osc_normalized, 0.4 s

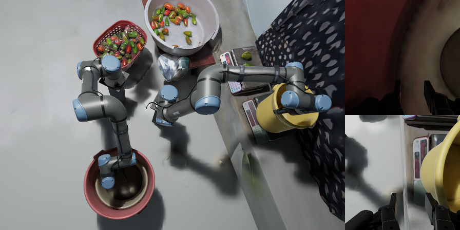R 118 -820 917, 16 8 -98, 66 -75 5, 39. L -541 -44 340, 36 26 -90, -48 -78 -41, 33. Camera -548 -241 2000, 31 -3 -95, 41 -90 17

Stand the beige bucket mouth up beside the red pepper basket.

[0.000, 0.000, 0.000, 0.000, 0.000, 0.000, 0.09, 0.007, 0.011, -0.127, -0.045, 0.032, -0.002, 0.24]
